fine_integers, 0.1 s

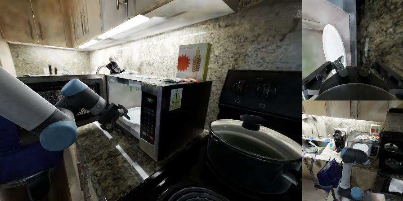R 670 18 51, 69 -7 -72, -71 8 -70, 66. Camera 353 -462 337, 71 66 -26, 69 -73 4
66974,1812,5083,-16824,18770,-7584,6574

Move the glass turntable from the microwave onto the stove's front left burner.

64984,2114,4993,-16853,18785,-7573,6563
